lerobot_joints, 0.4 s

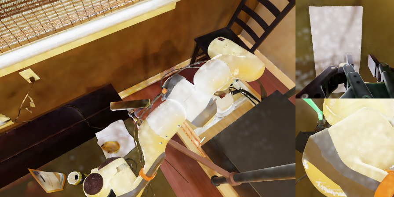R joints 101 69 -5 -58 9 134 68, 789 116 29, 11 5 -99, 89 45 12, 29. Camera 607 214 1040, -25 -38 -89, -83 56 0
{"j1.pos": 100.6, "j2.pos": 69.3, "j3.pos": -4.6, "j4.pos": -58.3, "j5.pos": 8.6, "j6.pos": 133.8, "j7.pos": 67.8, "grip.pos": 35}

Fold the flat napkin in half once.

{"j1.pos": 100.8, "j2.pos": 65.0, "j3.pos": -4.8, "j4.pos": -59.0, "j5.pos": 8.4, "j6.pos": 128.8, "j7.pos": 68.1, "grip.pos": 44}
